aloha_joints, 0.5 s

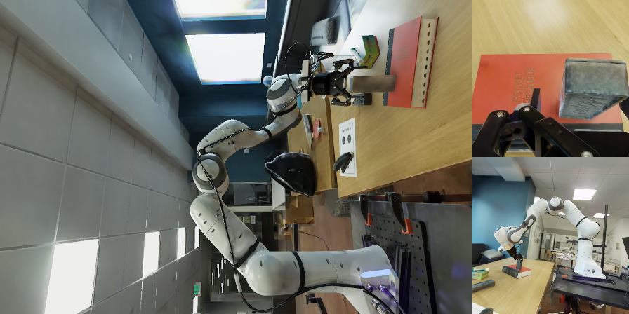R joints 11 46 0 -95 -38 108 -34, 570 -24 133, -27 -65 -72, -92 39 -1, 84. Camera 208 -823 499, 16 99 5, 0 5 -100
[0.197, 0.803, 0.003, -1.664, -0.658, 1.883, -0.594, 0.96]

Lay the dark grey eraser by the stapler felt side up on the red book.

[-0.034, 0.549, 0.096, -1.973, -0.501, 2.280, -0.770, 1.00]
